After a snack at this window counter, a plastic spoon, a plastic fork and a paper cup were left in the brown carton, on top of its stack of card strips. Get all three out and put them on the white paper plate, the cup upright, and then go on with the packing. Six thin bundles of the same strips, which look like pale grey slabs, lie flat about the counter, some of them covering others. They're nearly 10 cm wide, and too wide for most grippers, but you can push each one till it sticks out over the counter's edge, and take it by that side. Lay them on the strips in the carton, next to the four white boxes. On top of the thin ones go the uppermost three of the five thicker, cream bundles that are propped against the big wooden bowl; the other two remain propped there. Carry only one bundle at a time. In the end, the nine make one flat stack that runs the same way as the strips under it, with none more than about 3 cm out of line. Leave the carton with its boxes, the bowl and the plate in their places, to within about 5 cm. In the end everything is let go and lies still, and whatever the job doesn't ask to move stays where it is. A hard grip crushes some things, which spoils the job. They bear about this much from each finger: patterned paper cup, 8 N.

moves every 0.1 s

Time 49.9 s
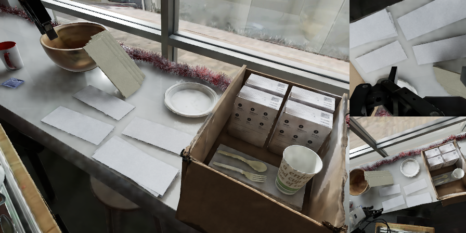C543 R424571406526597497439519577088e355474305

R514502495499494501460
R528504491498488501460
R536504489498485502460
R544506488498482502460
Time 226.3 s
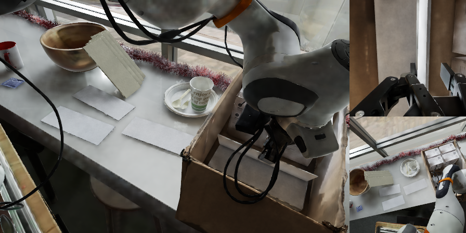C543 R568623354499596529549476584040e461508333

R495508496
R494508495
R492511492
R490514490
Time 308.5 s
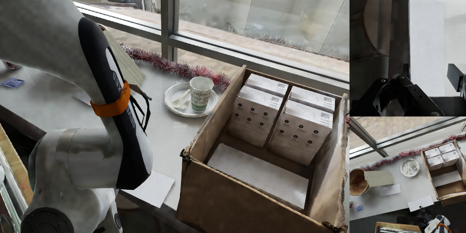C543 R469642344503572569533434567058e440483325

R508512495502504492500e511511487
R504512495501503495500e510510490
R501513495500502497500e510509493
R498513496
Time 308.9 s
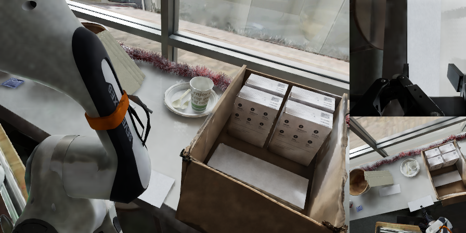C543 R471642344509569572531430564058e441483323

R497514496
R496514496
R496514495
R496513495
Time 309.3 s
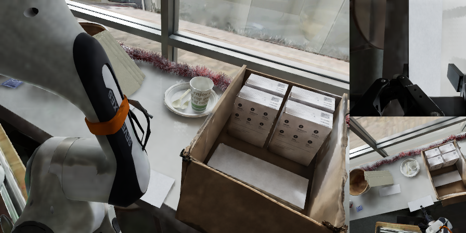C543 R471643344510569572531429564058e442484323

R497510495
R499507496
R500503498
hold
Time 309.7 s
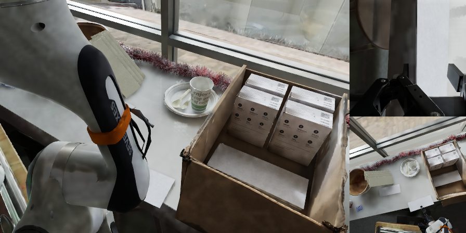C543 R470646343510570571531430564058e444486322

hold
R500498500
R500498500
R500497500
R500497500
R500497500
R500497500
R500497500
R500497500
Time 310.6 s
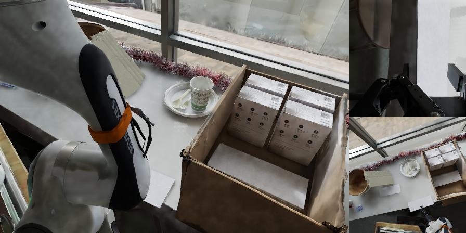C543 R471646343510570570531431565058e444486322

R499498500
R499498500
R498499500
R497499500
R497500500
R498500500
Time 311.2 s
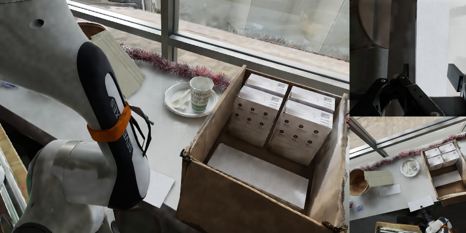C543 R470645343510570570531430565058e443486322

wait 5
R502506505
R504511509
R506517513
R508523515
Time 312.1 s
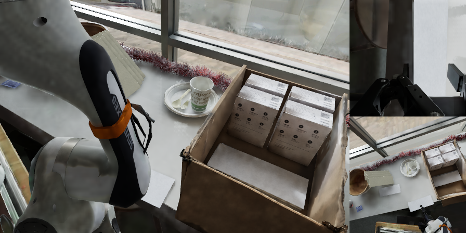C543 R471646345510570570532431565058e444486323

R507525514
R508526511
R506522507
R506518503
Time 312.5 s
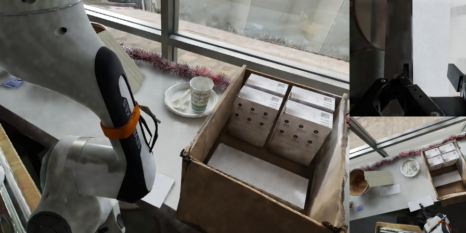C543 R472649348509570570533431565058e446488325

R506513503
R507509504
R507506506
R507504508
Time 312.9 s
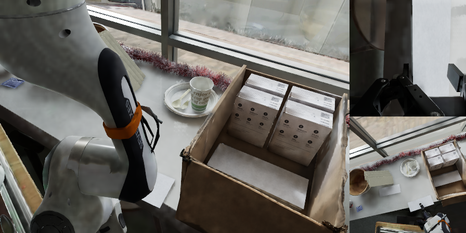C543 R472649349509570570532431565058e447489325

R507500508
R506495507
R507489505
R506484505
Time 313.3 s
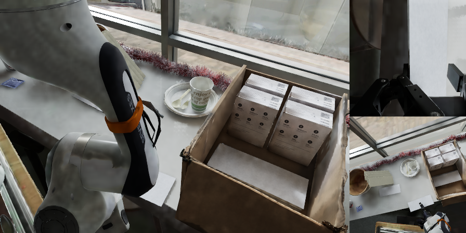C543 R474648350509570570531431565058e446488326

R505479506
R503475508
R502474510
R502473512
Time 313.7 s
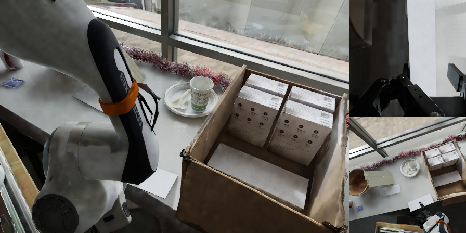C543 R475642352511570570532431565058e441483327

R503474514
R503475515
R501482512
R500489508
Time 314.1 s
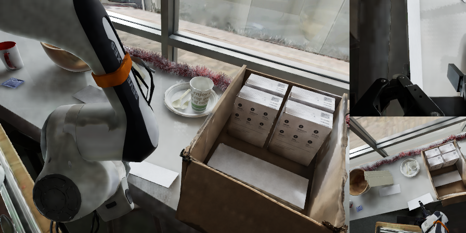C543 R477636355511570570532431565058e435479328

R498495504
R497498502
R497500501
R498500501
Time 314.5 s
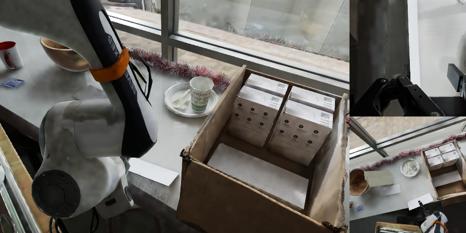C543 R477635356510570570531431565058e434478328

hold
hold
hold
hold
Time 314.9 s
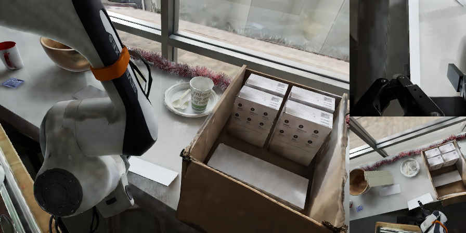C543 R476635356509571570531431565058e434478328

hold
hold
hold
hold
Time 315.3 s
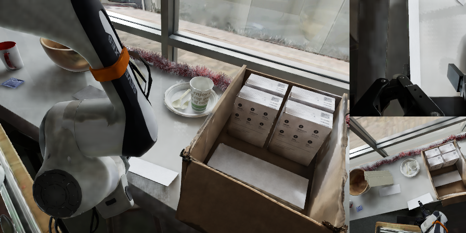C543 R476635356510570570531431565058e434478328

hold
hold
R501499502500500500460
R502497502500500500460
R502496503500500500460
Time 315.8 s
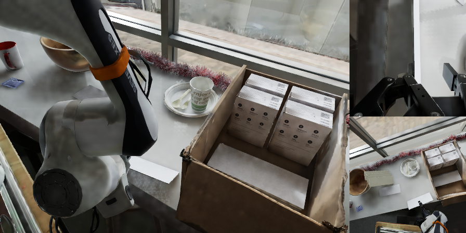C543 R477634356510570570531431565041e434478328

R502495504500500500460
R501495503500500500463
R500496503499500501472
R499498502499500501481
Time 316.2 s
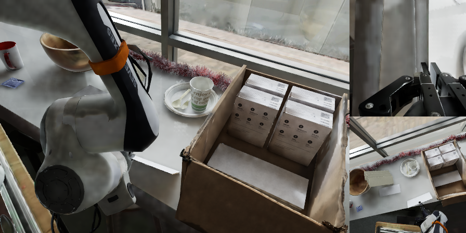C543 R478633357510570570531431565007e433477328

R498499502499500501490
R497500501499500500495
R497500501
R497500501
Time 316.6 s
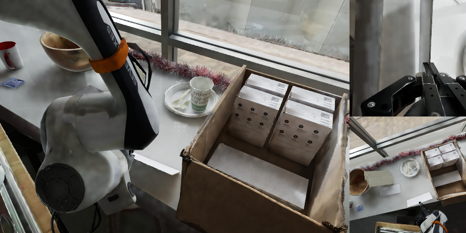C543 R478633357510571570531431565004e432477328

R497500501
R498500502
hold
hold
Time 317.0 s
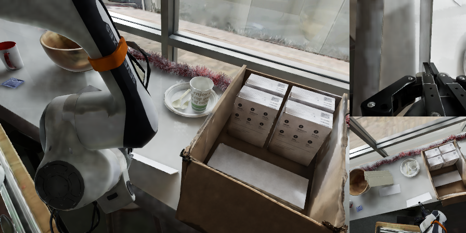C543 R477633357509571570531431566004e432476329

hold
hold
hold
hold
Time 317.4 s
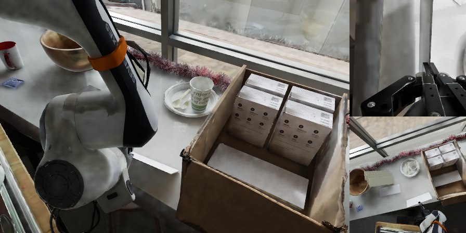C543 R477633357510571570531431566004e432476329

hold
hold
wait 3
R499476503
R499452506499500501496
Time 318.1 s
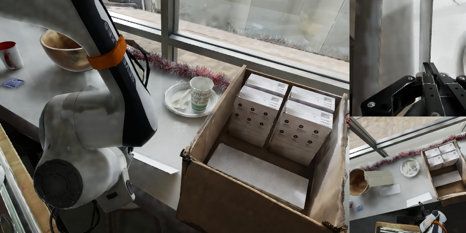C543 R477631357510571570532431565004e429475329

R502432514496500503496
R506419522492501504496
R508415528489502504496
R507415531488502505496
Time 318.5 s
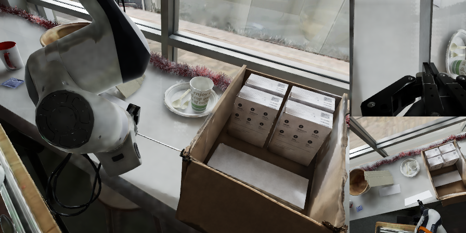C543 R481610364507576565535437570004e409466331

R506418530488502505496
R507422527487503505496
R514428522487503505496
R522431520487503506496
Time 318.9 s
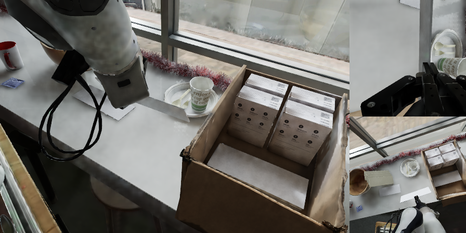C543 R485587373506583555538448576004e386463331

R532447513489503507496
R540464505491502507496
R545479497493502508496
R537492494495501508496
